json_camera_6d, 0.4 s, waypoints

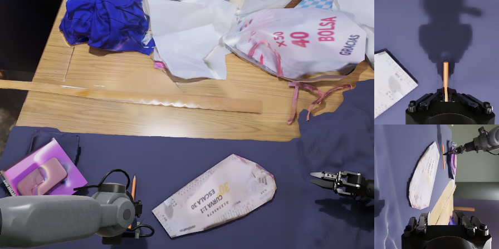R 345 146 904, -91 -14 40, -29 -50 -82, 49. L -162 244 965, 1 25 97, -100 -3 2, 8. Camera 1003, 0 -44 -90
{"right": {"position": [0.345, 0.146, 0.904], "rotation": [-0.310, 0.855, -0.415, -0.285, -0.500, -0.817], "gripper": 0.049}, "left": {"position": [-0.162, 0.244, 0.965], "rotation": [-0.028, 0.968, -0.251, -1.000, -0.025, 0.015], "gripper": 0.008}}

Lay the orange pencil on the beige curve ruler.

{"right": {"position": [0.345, 0.146, 0.904], "rotation": [-0.319, 0.849, -0.421, -0.291, -0.511, -0.809], "gripper": 0.050}, "left": {"position": [-0.152, 0.232, 0.943], "rotation": [-0.030, 0.969, -0.246, -0.999, -0.026, 0.023], "gripper": 0.005}}
